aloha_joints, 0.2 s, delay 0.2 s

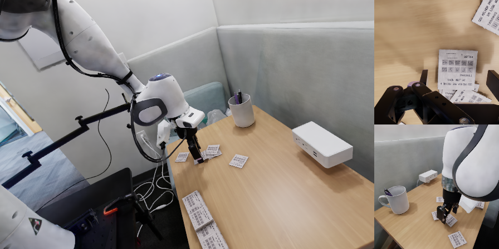R joints 48 43 -15 -127 44 169 7, 446 224 21, 3 0 -100, 25 97 1, 77. Camera 379 -370 503, 11 87 -49, 87 -32 -37
[0.845, 0.757, -0.268, -2.217, 0.776, 2.957, 0.120, 0.88]

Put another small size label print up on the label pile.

[0.835, 0.776, -0.261, -2.198, 0.791, 2.935, 0.131, 0.88]
